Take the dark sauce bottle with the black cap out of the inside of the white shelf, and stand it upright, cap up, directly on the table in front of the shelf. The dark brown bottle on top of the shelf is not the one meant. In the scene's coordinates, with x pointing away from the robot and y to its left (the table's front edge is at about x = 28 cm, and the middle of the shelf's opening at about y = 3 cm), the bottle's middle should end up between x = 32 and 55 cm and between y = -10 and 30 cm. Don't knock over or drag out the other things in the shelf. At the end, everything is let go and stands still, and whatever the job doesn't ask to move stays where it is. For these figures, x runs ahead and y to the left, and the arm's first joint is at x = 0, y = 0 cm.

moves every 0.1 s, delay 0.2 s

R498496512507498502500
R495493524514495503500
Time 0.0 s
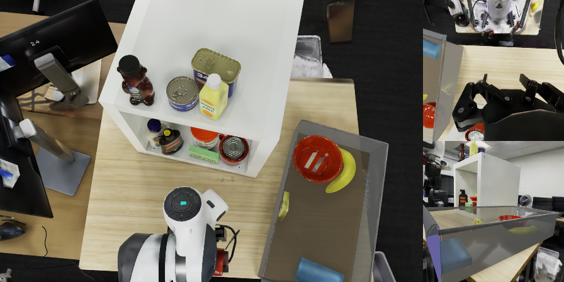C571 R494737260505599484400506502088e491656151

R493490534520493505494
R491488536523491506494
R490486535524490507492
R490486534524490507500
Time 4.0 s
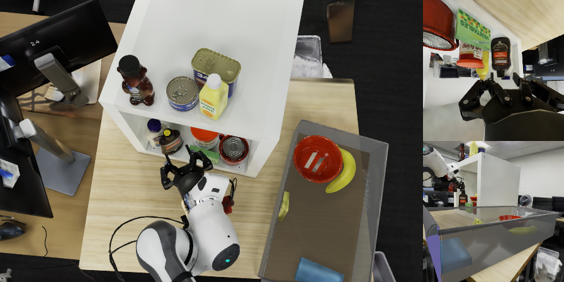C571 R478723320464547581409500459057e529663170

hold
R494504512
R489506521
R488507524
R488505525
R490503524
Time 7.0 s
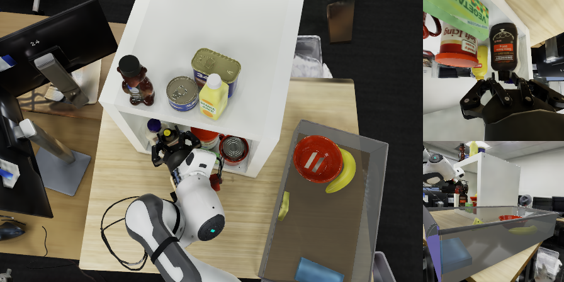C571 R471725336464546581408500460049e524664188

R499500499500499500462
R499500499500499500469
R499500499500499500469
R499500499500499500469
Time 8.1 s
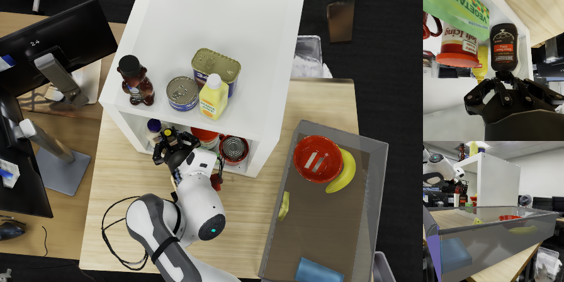C571 R471725336464547581409500460031e524664187

R498483486
R494487476500500500490
R491492467500500500490
R489496459500499500490
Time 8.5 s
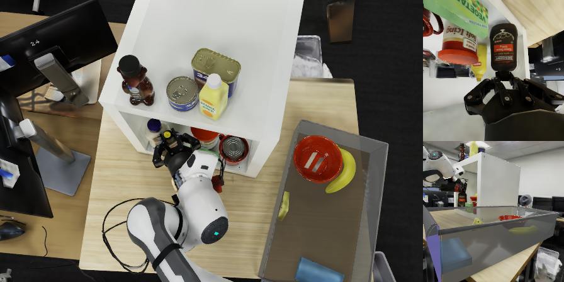C571 R471722333462547580409500458031e524663183

R490498454
R491496456501499501490
R493495454501498502490
R494493452502498503490
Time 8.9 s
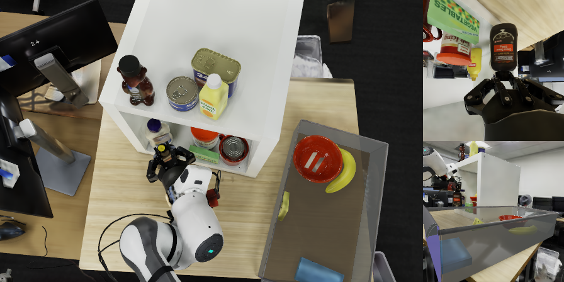C571 R467722322462549578410501456031e523661173

R495493453502498504490
R495497452502498504490
R496501454502498504490
R497501461503498504490
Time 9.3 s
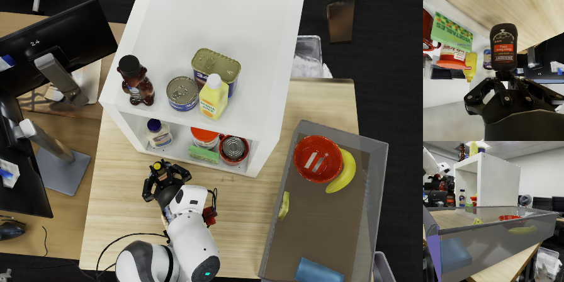C571 R465724311461550577411502454031e523661165

R499504471503499504490
R500505480504500504490
R501505486504501503490
R500504491505500502490
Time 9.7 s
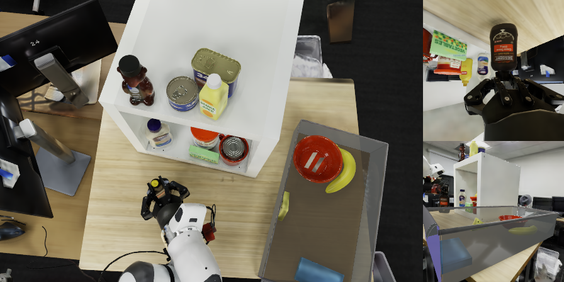C571 R463729299458551575413500451031e528663157

R500499495505500502490
R501497498505500502490
R502496499505500502490
R502496500505500501490
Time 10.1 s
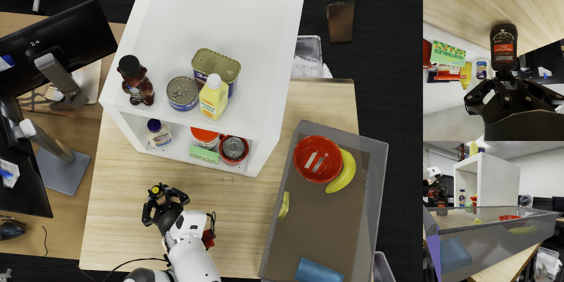C571 R463733296457551575413499451031e531665158

R502497500505500501490
R502499500505500501490
R502501500505500500490
R502501500504500500490
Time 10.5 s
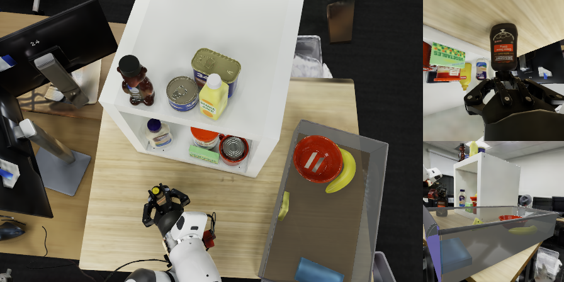C571 R463735296457550575413498451031e533666159

R502501499504500500490
R502501499503500500490
R502501499503500500490
R502501498
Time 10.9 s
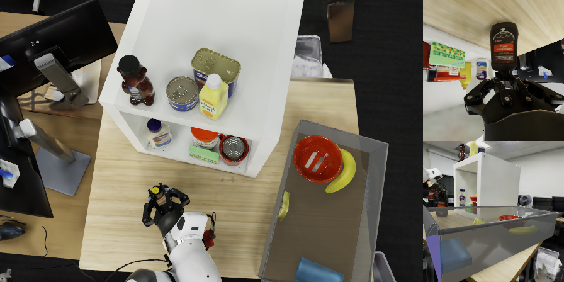C571 R463735296456549576413498451031e535667161

R502501498
R502501499
R502501499
R502501500
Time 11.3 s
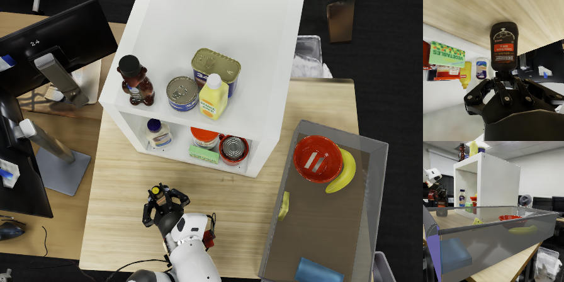C571 R463735296456548576413499451031e536667161

R502501500
R502501500
R502501501
R502501501
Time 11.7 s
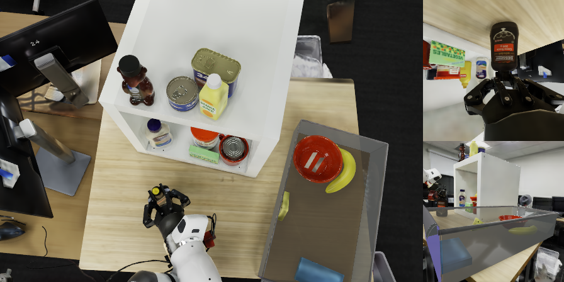C571 R463735296456547577413499451031e538669162

R502501501500501499518
R502501501500501499518
R501501501500501499518
R501500501500500499510
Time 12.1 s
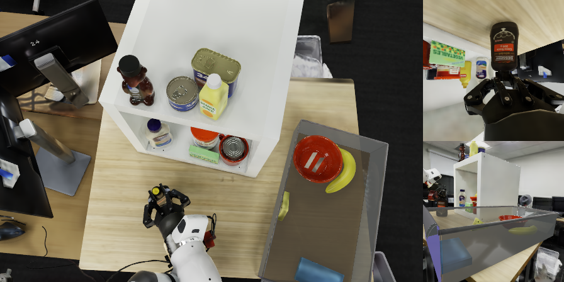C571 R463735296456547577413499451034e538669162

R500498501
R499497501
R499497501
R498497501
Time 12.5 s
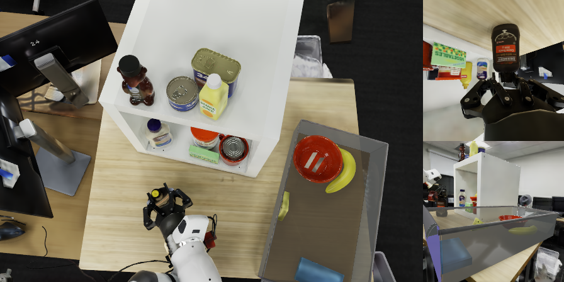C571 R464736296457547577413500451048e538668162

R498497501
R498497501
R498498501
R499498501
R504480493499501501527
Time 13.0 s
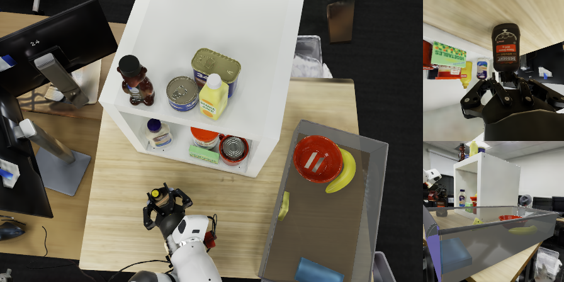C571 R464735296457547577413500451048e538668162

R509462484499502501527
R516450474499503501536
R521446467499504501527
R517463473499503502518
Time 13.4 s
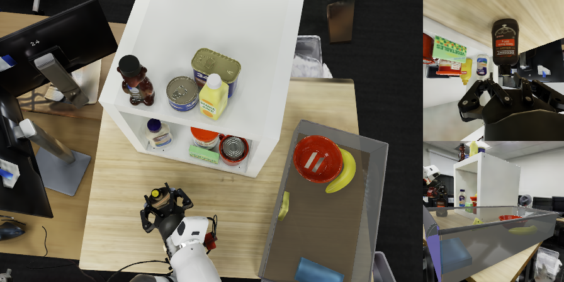C571 R464729294457547577413502451065e533667154

R511478480499502504509
R503492487499501505500
R498500490498500505500
R496502492498500504500
